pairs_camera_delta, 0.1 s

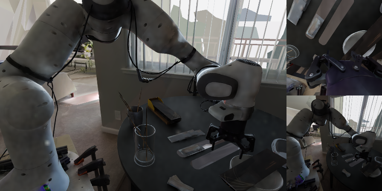R 308 216 621, 1 91 41, 88 19 -44, 89. Camera 562, 1 -92 -39

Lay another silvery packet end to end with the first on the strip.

position x=+0 y=-11 z=+35 rotation rx=-0.9 ry=-13.5 rz=-5.2
